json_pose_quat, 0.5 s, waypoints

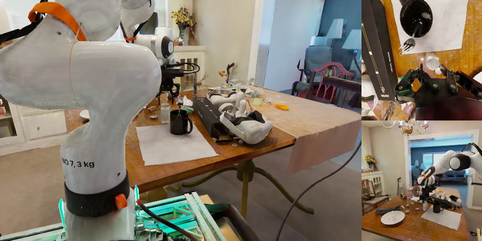R 628 -305 106, -1 -1 -100, 18 98 -1, 61. Camera -403 -35 416, 89 -30 -35, -32 -95 1
{"arm": {"position": [0.628, -0.305, 0.106], "rotation": [0.006, -0.093, -0.996, 0.005], "gripper": 0.061}}

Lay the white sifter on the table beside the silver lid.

{"arm": {"position": [0.619, -0.300, 0.112], "rotation": [0.001, -0.089, -0.996, -0.004]}}
